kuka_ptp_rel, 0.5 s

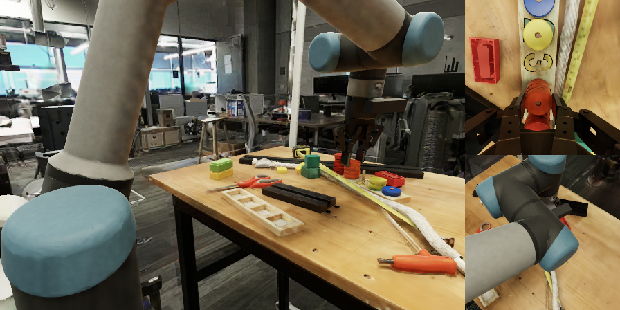R joints -193 -70 94 -115 -83 99, 628 23 67, 5 12 -99, -93 37 0, 33. Camera -40 -308 244, 62 75 -23, 77 -64 -3

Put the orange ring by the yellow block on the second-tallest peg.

PTP_REL {A1 0.10, A2 -1.57, A3 -2.85, A4 4.48, A5 -0.51, A6 0.10}
GRIP(51.3)
